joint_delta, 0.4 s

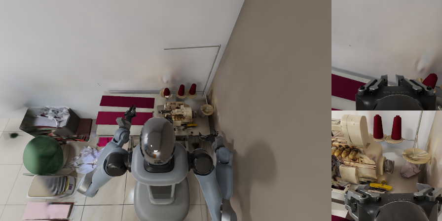R joints -117 71 71 135 25 -28 -30, 304 -345 180, 80 18 -57, 24 -97 3, 103. L joints 80 -51 -24 -129 -59 15 -26, 495 215 234, 94 -16 -29, -6 -94 33, 19. Camera -178 -21 1378, 48 -2 -88, -1 -100 1

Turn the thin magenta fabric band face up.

L390526568698499463604501
